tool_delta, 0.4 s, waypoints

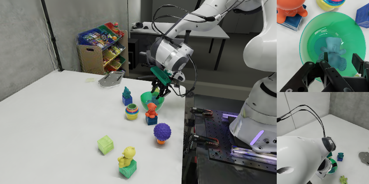R 103 541 803, -42 90 6, -52 -30 80, 53. Camera 640, 0 54 84, 100 0 0

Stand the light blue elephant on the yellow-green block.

R506494557498500510501
